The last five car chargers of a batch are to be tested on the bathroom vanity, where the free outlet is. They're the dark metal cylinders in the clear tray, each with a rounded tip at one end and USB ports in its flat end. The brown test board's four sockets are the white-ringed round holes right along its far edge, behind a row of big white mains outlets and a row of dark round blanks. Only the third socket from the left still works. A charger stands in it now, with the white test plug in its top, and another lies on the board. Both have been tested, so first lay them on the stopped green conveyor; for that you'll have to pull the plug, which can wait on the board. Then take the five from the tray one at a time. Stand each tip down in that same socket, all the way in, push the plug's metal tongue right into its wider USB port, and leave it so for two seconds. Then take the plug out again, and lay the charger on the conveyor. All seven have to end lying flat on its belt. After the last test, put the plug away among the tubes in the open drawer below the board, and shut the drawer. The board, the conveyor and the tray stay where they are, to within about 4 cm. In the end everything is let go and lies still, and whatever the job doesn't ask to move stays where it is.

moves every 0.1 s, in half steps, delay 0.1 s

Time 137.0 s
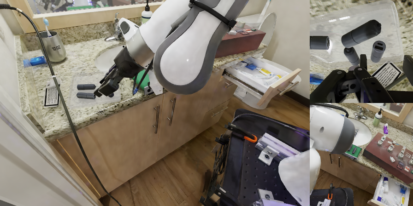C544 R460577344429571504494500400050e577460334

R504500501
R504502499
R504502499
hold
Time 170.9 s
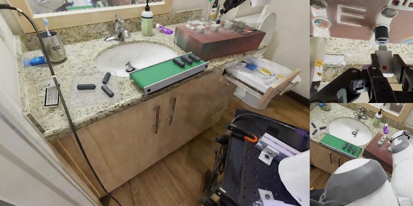C544 R594551482465578552416500445023e636468340

hold
hold
hold
hold
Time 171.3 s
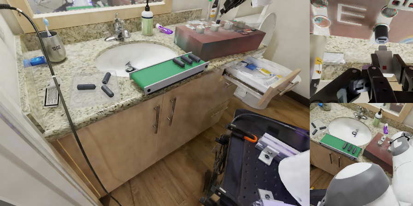C544 R595551482465577553417500444023e638468339

hold
hold
hold
hold
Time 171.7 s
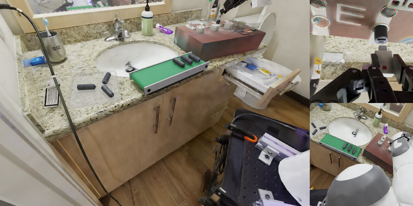C544 R594551482464577553417500444023e639469339

hold
R502502500
R502506500
R502510500
R502514500
R502516500
R502516500
R502516502
R504516503
